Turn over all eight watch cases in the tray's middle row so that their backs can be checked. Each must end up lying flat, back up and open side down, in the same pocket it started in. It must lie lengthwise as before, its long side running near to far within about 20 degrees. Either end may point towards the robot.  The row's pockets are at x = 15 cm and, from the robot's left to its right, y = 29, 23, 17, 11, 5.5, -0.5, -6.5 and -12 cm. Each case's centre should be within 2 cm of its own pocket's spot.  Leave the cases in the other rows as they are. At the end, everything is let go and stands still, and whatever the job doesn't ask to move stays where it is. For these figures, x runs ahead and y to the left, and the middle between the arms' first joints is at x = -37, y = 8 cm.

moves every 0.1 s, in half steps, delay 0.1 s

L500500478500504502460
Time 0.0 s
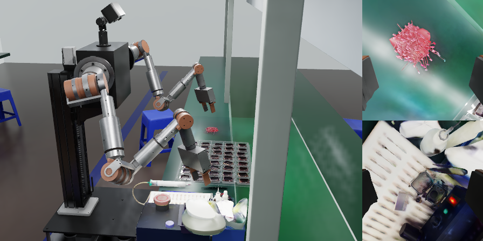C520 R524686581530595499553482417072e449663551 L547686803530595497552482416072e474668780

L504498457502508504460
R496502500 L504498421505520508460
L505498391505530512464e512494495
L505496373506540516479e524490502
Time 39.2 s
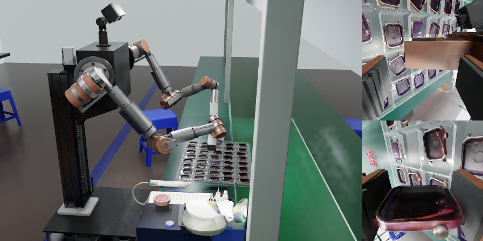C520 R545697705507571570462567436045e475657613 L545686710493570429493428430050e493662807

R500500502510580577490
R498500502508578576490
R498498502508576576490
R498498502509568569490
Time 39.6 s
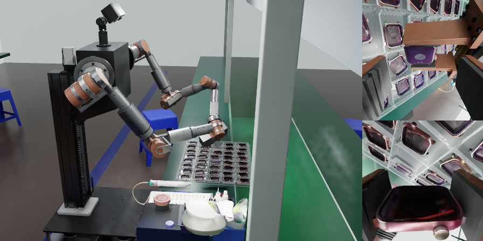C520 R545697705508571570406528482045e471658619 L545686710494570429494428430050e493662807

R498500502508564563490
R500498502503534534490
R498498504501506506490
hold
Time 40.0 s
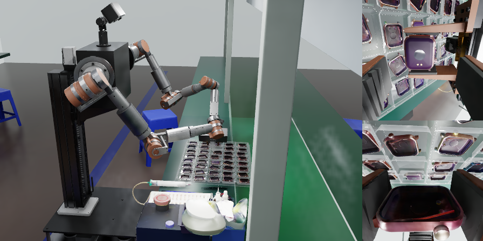C520 R545698705507571570401500510045e469659623 L545686710494570429494428430050e493662807

hold
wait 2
L499512492
L497524486
L496534478
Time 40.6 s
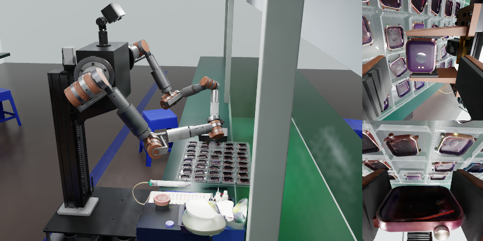C520 R545697705507571570401500510045e469659623 L546688709494570429494429430050e493663806

L493538471500502500500
L493528475
L496518480
L499508490500500500475
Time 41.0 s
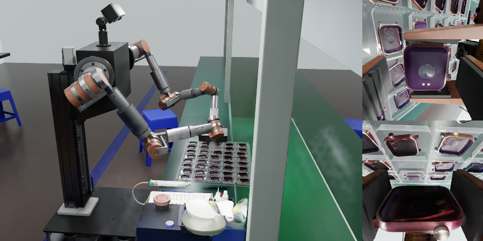C520 R545697705507571570401500510045e469659623 L545694704494570429494429430050e492664803

L500502498500500500475
L500500500500500500488
L500500500500500500488
L500500500500500500488
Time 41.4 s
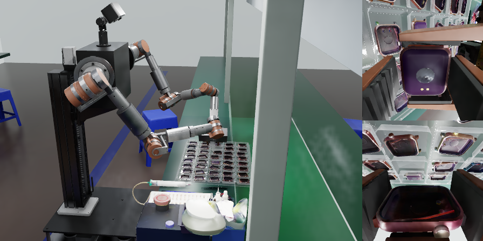C520 R545697705507571570401500510045e469659623 L545694704494570429493429430037e491664802

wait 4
R502500500500500500516
R502500500500500500516
R500500500500500500506
hold
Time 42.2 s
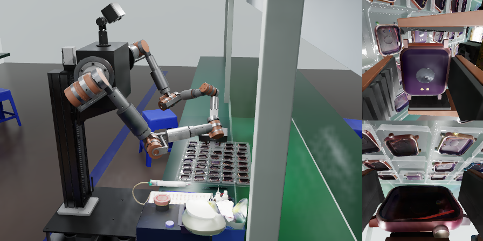C520 R545697705507571570401500510060e469659623 L545694704494570429493429430037e491664802

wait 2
R499488486
R497474474
R497454452500496498500 L501488514
R495436434498494498500 L503476526
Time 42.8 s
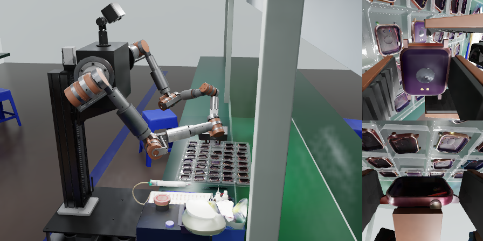C520 R544691700506571570400500508060e472658620 L544694704493570429493429430037e493663803

R495452428482466486460 L516484555524500498490
R493474430471436473460 L524494580548502495490
R500494440467428471460 L532518579565502491490
R497516448465428473475 L538546575579502488490
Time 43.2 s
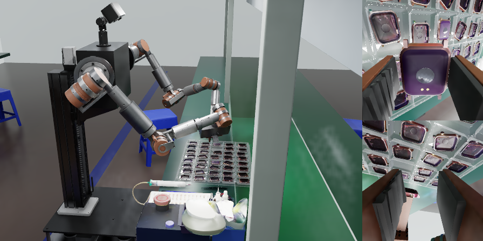C520 R542686686493582556406513469005e480651613 L549695720495589455492455411037e499656802

R497524454467430473495 L529560553571502489490e537448426
R496528456467428471500 L519568532563502492490e515462414
R494530458467428471500 L507558513538502496490
R494534458465428473500 L500540500512502499490
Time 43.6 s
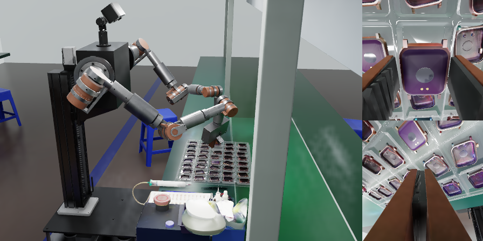C520 R540692677489595528441516421000e488641611 L552708727500600497488497401037e506648791

R496538464467432475500 L500530500
R497542470472438477500 L498524500
R496540482480456482500 L498512502
R497534494487472489500
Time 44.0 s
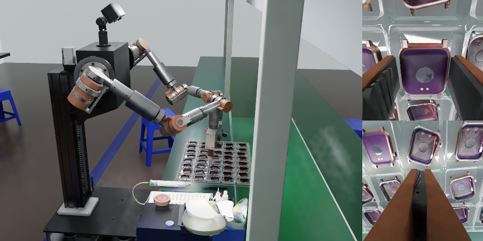C520 R539701669498600503483502401000e489639611 L553713728500600499489499401037e505648789

R498520498493486495500
R500504500
hold
Re497504508
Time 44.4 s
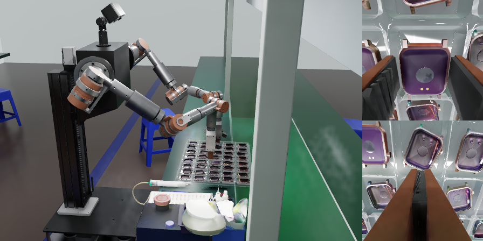C520 R539703670500600500489500401000e489640611 L553713728500600499489499401037e505648789

Re497504508
hold
hold
hold
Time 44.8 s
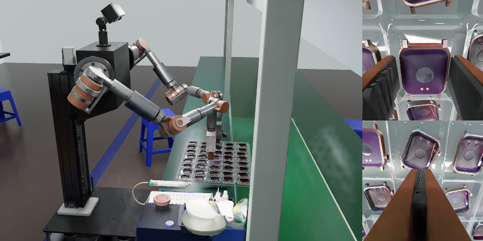C520 R539704669501600500489500401000e488640611 L553713728500600499489499401037e505648789

hold
R506510499498512500500 L500500500500500500514
R512520497498524500500
R516530496500542502500 L500486500500500500496
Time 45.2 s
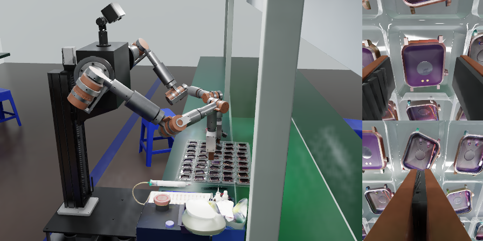C520 R540705669501600499481499402000e488641613 L553713728500600499489499401050e506647789

R520538494502558500500 L500470500500500500490
R512538497500544500500 L502460498
R504538498500528502500 L502458498
R502530500500516500500 L502474500
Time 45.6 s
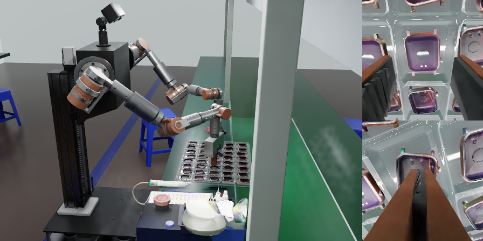C520 R544713668501600500450500414000e487642615 L552706728500600499488499401042e506646789

R498524500 L502492500
R498512500500500500530
R500504500500500502530
R500502500500500500519
